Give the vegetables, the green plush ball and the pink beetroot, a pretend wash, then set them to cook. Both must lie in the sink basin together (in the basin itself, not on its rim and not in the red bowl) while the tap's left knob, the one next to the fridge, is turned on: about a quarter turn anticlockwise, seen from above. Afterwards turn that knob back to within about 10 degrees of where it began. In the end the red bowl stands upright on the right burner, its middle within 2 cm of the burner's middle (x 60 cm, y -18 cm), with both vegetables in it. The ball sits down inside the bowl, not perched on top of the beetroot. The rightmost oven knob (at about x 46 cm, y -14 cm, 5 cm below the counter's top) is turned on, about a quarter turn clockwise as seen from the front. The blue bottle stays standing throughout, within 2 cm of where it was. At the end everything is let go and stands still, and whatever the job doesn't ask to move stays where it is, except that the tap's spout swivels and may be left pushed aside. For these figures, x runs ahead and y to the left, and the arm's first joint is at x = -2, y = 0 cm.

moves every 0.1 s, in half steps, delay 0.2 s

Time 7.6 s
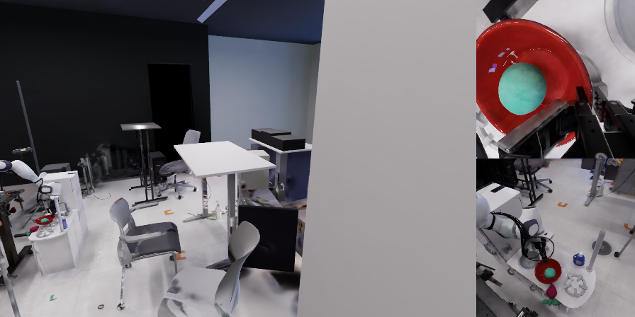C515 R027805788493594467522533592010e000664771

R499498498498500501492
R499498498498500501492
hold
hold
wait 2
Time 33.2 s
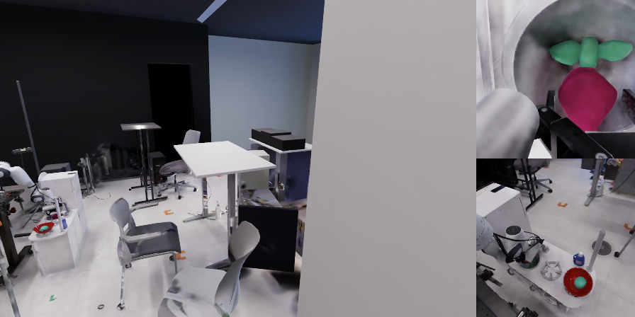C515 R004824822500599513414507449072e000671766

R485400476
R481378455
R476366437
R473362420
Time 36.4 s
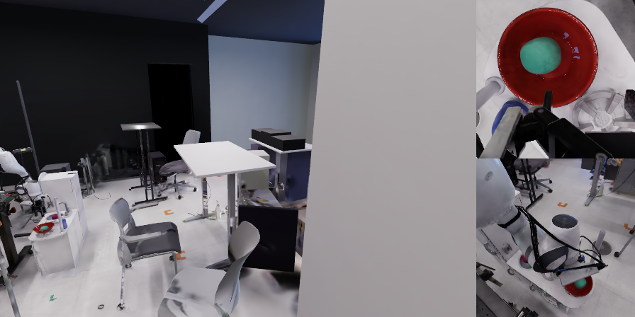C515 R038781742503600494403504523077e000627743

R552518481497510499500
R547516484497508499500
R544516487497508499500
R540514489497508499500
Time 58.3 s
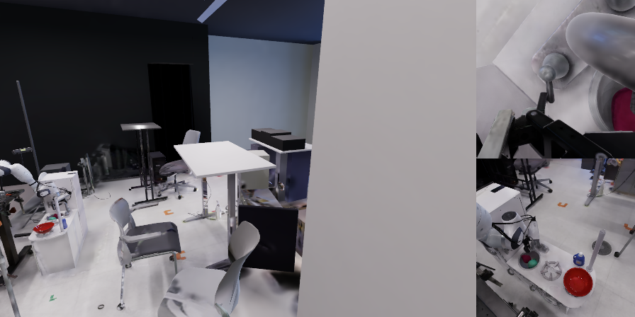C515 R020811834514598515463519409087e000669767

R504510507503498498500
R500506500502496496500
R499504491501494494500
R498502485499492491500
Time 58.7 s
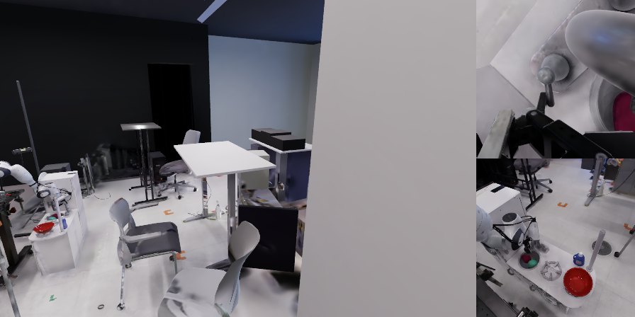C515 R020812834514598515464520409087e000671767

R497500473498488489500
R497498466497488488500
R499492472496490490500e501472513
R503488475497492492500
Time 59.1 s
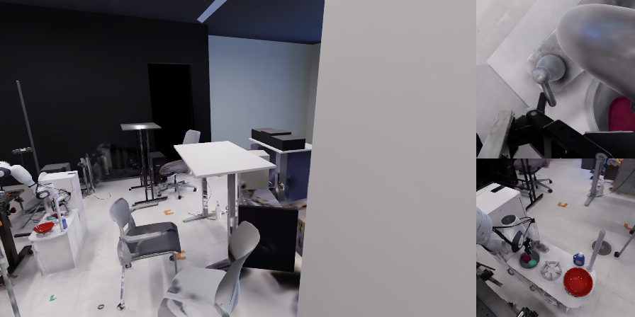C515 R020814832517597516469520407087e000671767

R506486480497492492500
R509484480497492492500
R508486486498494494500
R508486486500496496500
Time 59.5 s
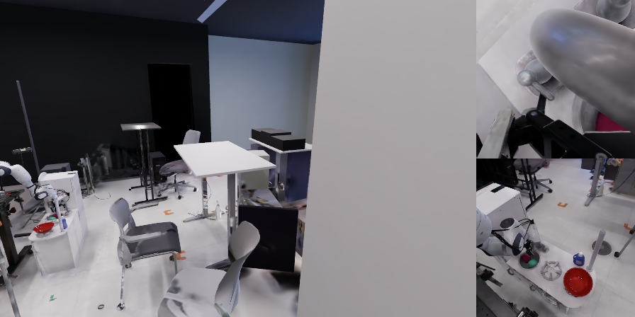C515 R021814829521597514475520405087e000670768

R509488487500496496500
R510488486498494494500
R510488489500496496500
R506488494
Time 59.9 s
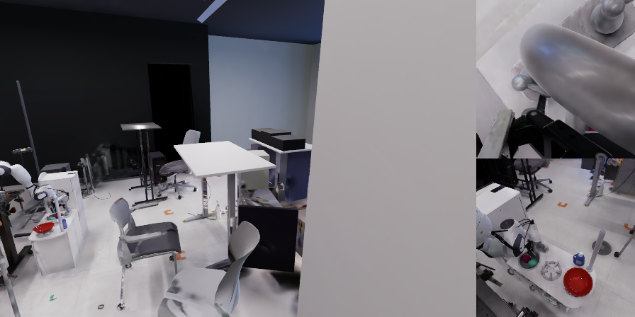C515 R022814826523596514478519404087e000669768

R502488499
R500488500
R498488501
R498490501
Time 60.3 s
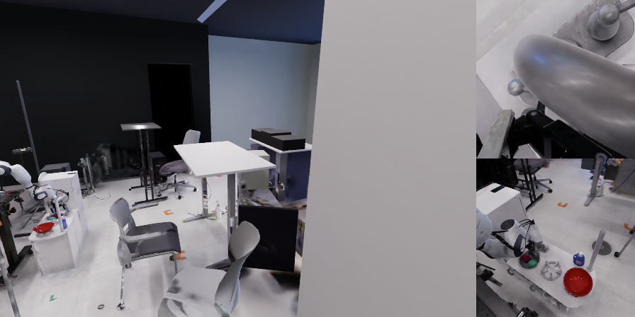C515 R023814825524596513479518404087e000669768

R498492501
R500496500
hold
hold
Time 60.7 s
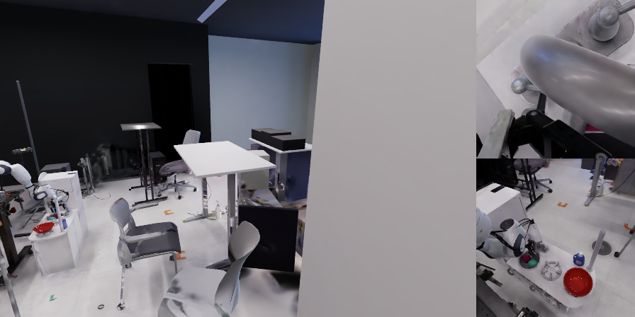C515 R023812825524596514480519404087e000667768

hold
hold
R499494503501498497500
R499484503500496496500
R498472504498494494500
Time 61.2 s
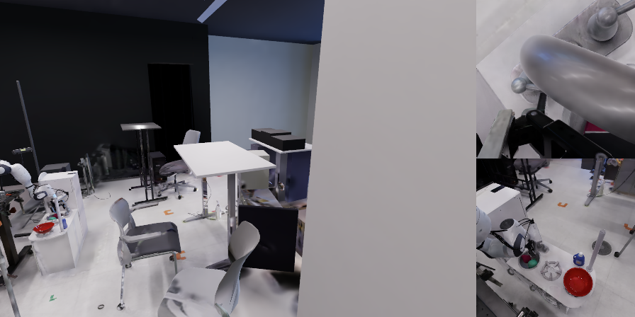C515 R023812825524596514480519404087e000667769

R496460505496494493500
R498460504496496498500
R498466501
R508476495
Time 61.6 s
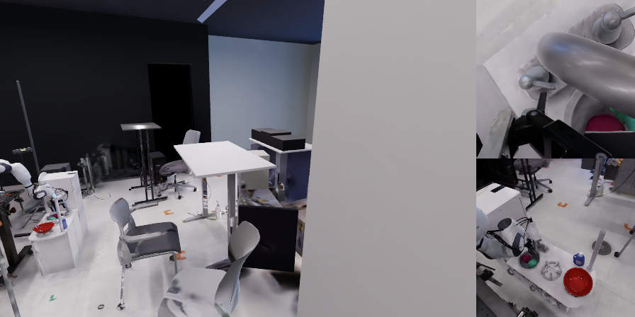C515 R024809826527595515484519403087e000664770

R516486488
R529494482
R537500476
R538506481
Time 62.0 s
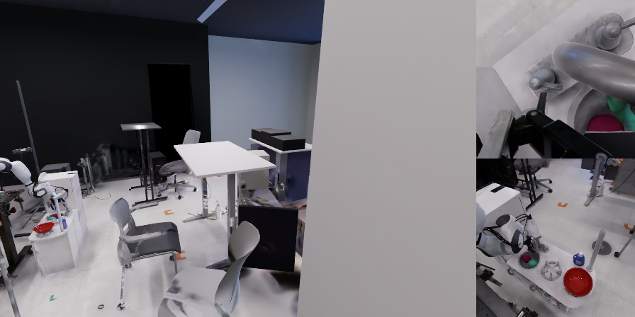C515 R025805826528595514485519403087e000660771

R534510490
R524518501
R517528508
R512538511
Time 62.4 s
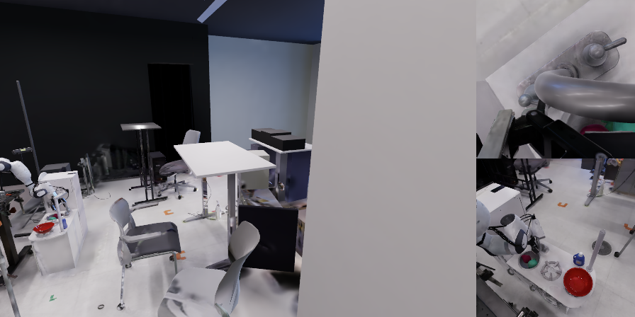C515 R030804822528595513484518403087e000660769

R509546511
R509548511
R511544510
R513536509
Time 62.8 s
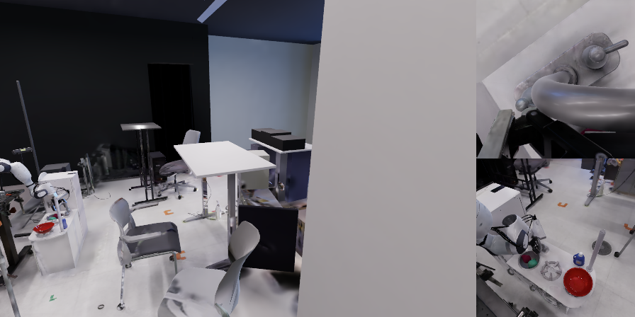C515 R030807822527595513484517403087e000663768

R513530509
R508524512
R499520513504504502500
R491518515504506502500
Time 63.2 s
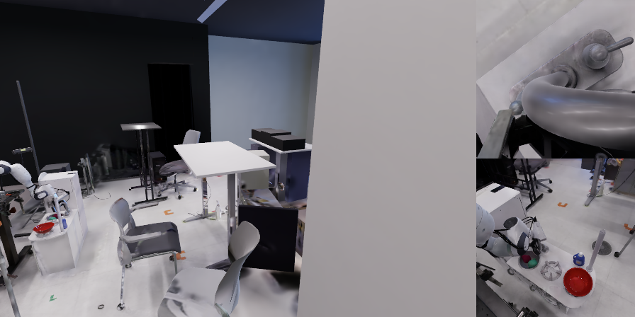C515 R030810822528595513485518403087e000667767

R485516517505508504500
R477514524506510506500
R471514528509514506500
R467514533510516508500
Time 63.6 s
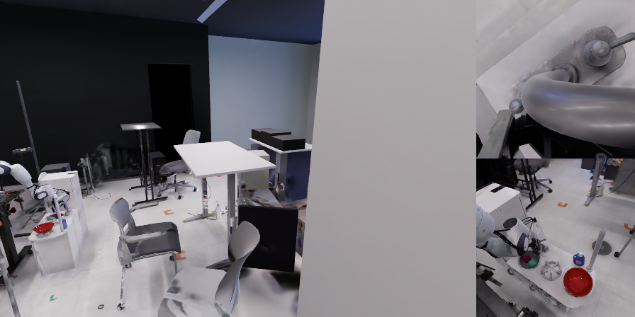C515 R029811823527595513484518403087e000668767

R467514533510516508500
R475512528507514507500
R476510522507512507500
R479510518506512506500
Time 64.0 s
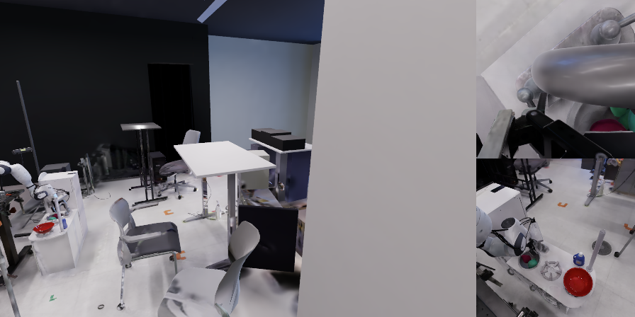C515 R025811826525596514478520404087e000668768

R477510517506510506500
R483510513505508504500
R482508516505508504500
R482508516505510504500
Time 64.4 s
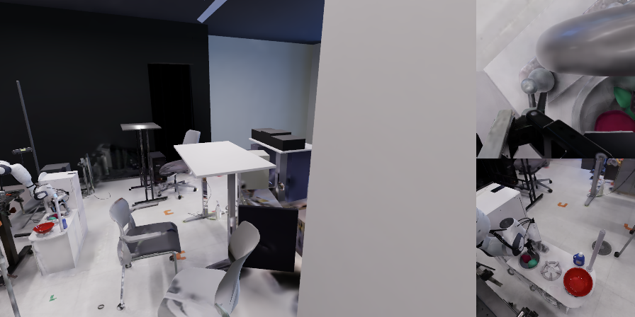C515 R023812828524596515475521406087e000668769

R482506516505510504500
R485506514505508504500
R490504511504506502500
R495504508504506502500
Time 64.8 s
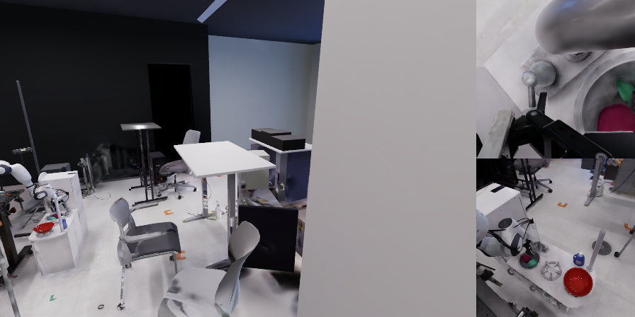C515 R021812829524596515473522406087e000668770

R497504507504506502500
R497504507504506502500
R497504507504504502500
R496504505
R498504504
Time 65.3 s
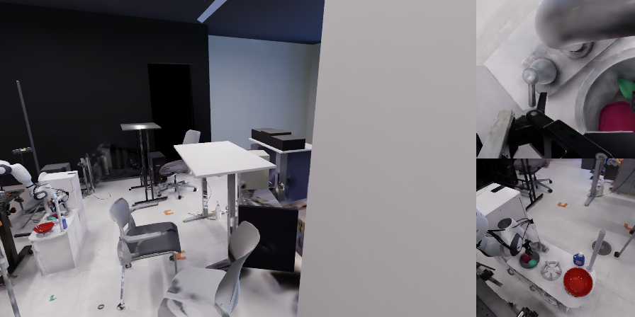C515 R020812830523596515472522407087e000668770

R499504503
hold
hold
hold
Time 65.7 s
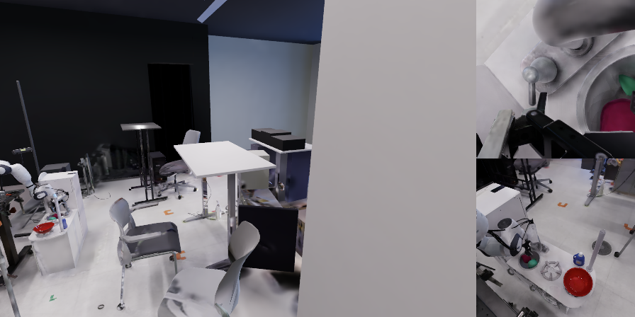C515 R020813830523596516470523407087e000668770

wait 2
R504500502
R506500501
R506500501
R502498492
R496496483
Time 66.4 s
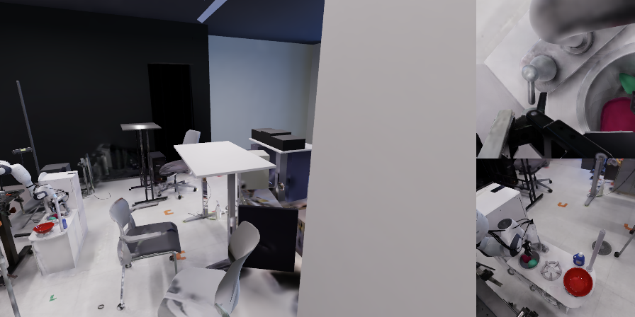C515 R019813830522596516470523407087e000668770

R487478475
R474462467
R460444459498504504500
R454430453494508506500
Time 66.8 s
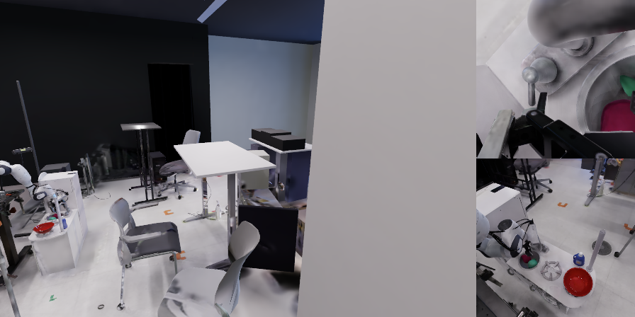C515 R020813830524595518471525408087e000667769

R447428443492522514500
R441432433491534523500
R442444430491542527494
R443456432492548531494
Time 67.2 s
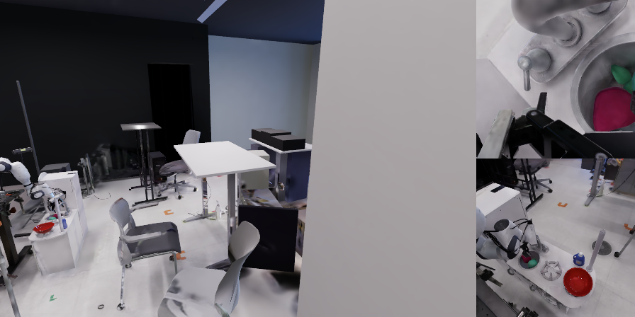C515 R016807827522596519466526409087e000659770

R447464439493550533493
R452470447493552533500
R458472453495554529500
R462474455494556525500
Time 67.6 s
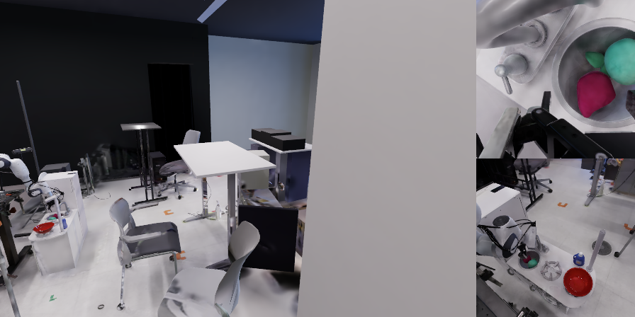C515 R011804821514598514445519419079e000651769

R463476457494556520500
R465478456496556519500
R468478457495556518500
R470478457495556518500
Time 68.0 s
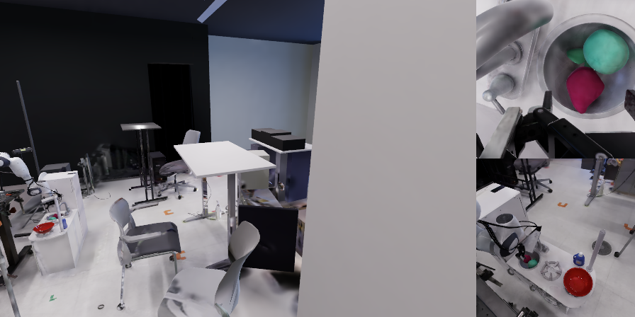C515 R009803817508599511424513436078e000647768

R474478455493558519500
R478478455493556519500
R481478460492542514500
R483478459494538513500
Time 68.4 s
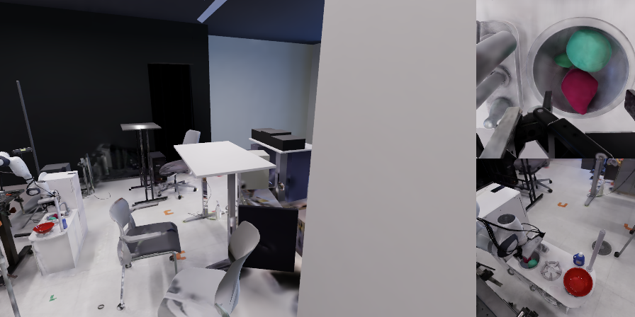C515 R008803814504599510409508459078e000646768

R485480457494538513500
R485480457492538514500
R486480459492540514500
R487480461492542514500
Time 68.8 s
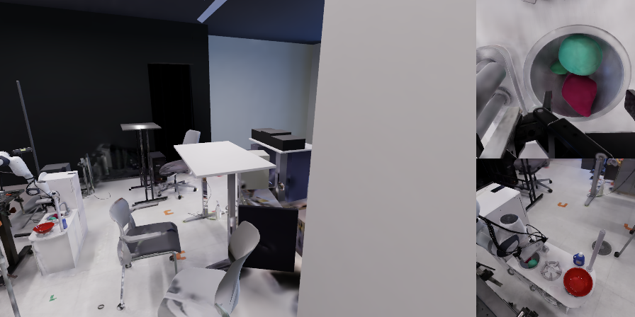C515 R008802811502599510403504477078e000645768

R487480468493532511500
R486480474494520509500
R485480476494512506500
R484480479494508506500
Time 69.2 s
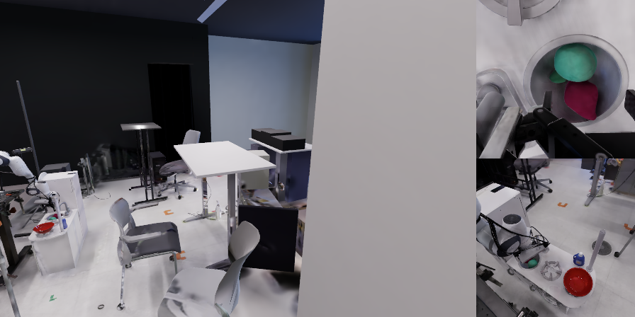C515 R008802809500600509400500493078e000645767

R484480479494506506500
R484480479494506506500
R485482481494504506500
R489484486495502503500
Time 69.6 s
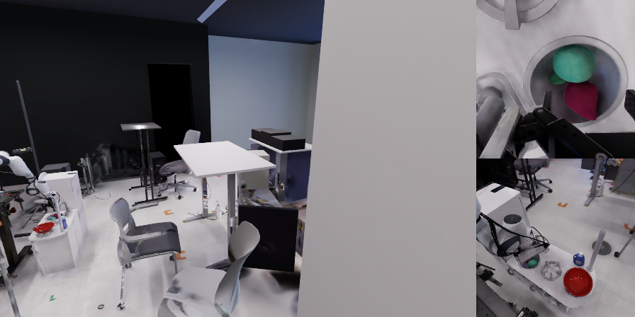C515 R008802808499600509400499495078e000644767

R493490493
R494496499
hold
R500506500
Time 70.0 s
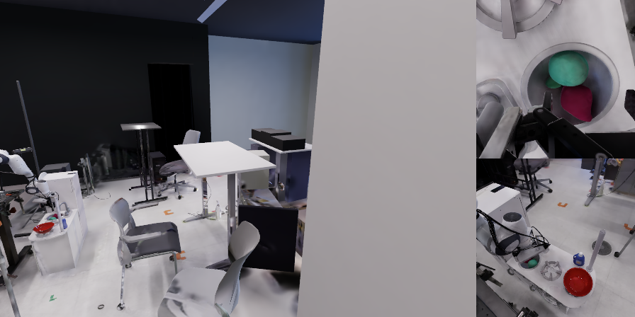C515 R006799806497600507400497497078e000641768

R503506501
R504504500
R506504501
R504504502
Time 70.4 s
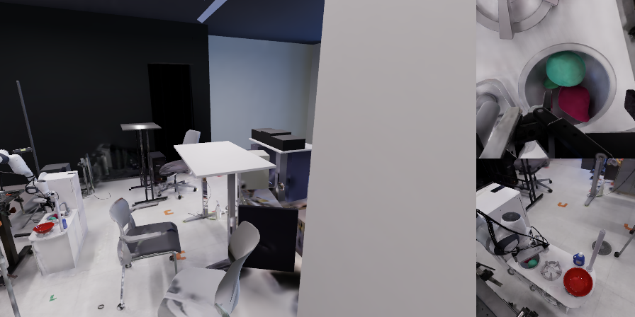C515 R005799806497600506400497497078e000641768

R504504502
R504504502
R504504502
R507530503503496493500
R511554502504494488500
R517582504505490482500
R519598507506486480500
R519598512506486480500
R519580514505486482500
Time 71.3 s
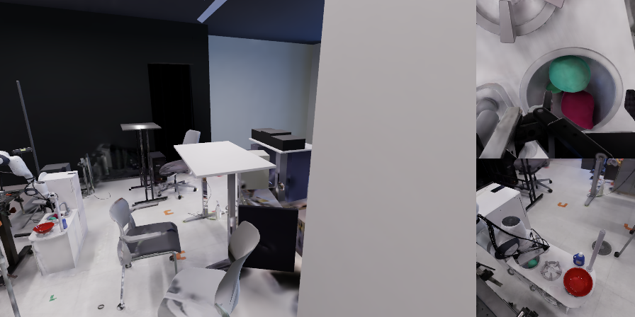C515 R006805805501600507400501496078e000645768

R520566516504490488500
R521554518504492491500
R522544519503492493500
R520538516503494493500
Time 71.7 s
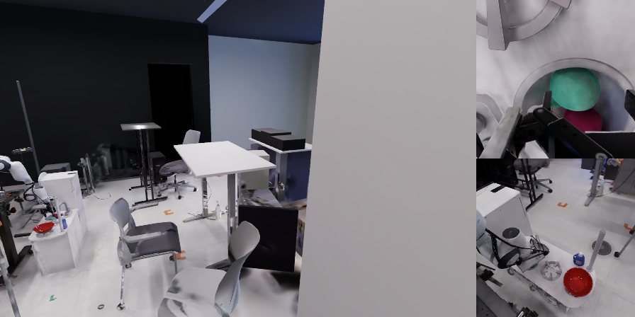C515 R006816804506599508401507492078e000657768

R516536514501494494500
R512528511500494496500
R509526511500494496500
R508526509501494497500
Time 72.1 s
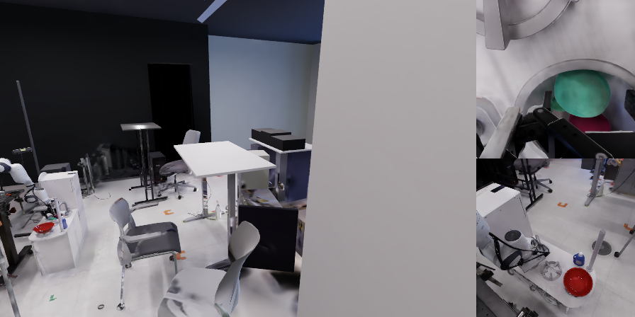C515 R008820806508599509401509492078e000662768

R507526507
R508528505
R508522505
R505518504
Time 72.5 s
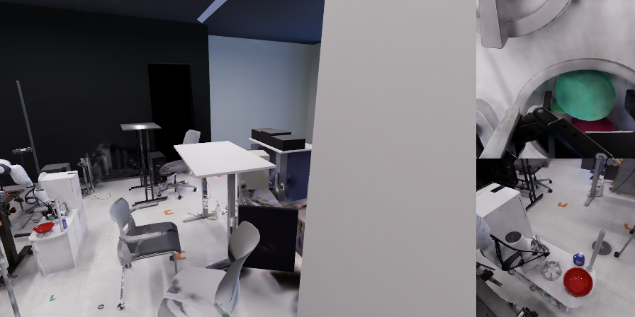C515 R009823806509599510401510491078e000665768

R505512504
R505510504
R504508502
R504508502
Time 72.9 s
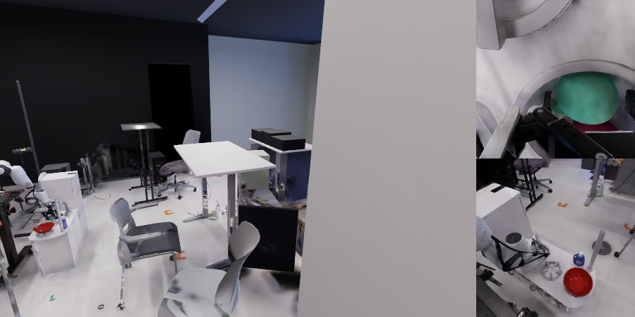C515 R009824807509599510401510491078e000667768

R503508501
R503506501
R502504499
hold
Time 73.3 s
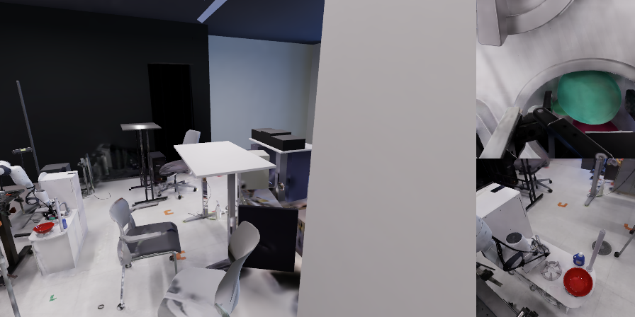C515 R009825807509599510401510489078e000668768

hold
hold
hold
R500498500500500500460
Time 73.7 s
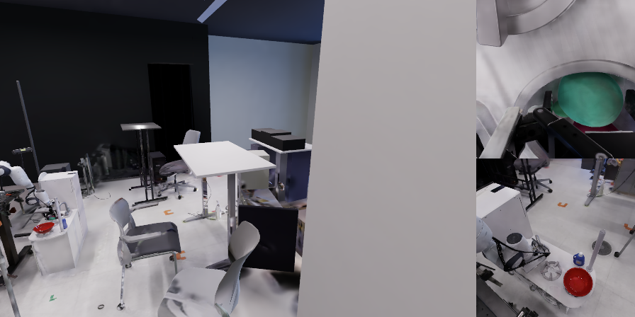C515 R009825807509599510401510489078e000669767

R500498500500500500460
R500498500500500500460
R500498500500500500460
R500498500500500500460
